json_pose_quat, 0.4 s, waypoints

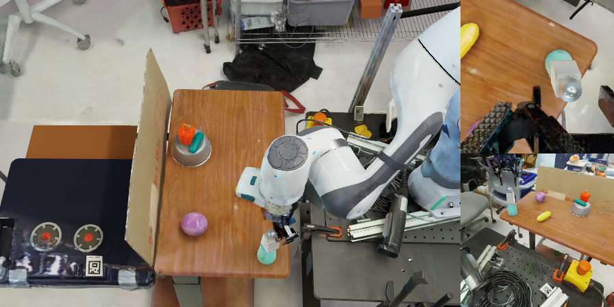R 450 224 167, 0 -2 -100, -49 87 -2, 58. Camera 517 695 1250, 4 -52 -85, -100 -8 0
{"arm": {"position": [0.450, 0.224, 0.167], "rotation": [0.005, 0.255, -0.967, 0.011], "gripper": 0.058}}

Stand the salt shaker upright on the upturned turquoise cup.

{"arm": {"position": [0.425, 0.216, 0.233], "rotation": [0.003, 0.259, -0.966, 0.001], "gripper": 0.088}}
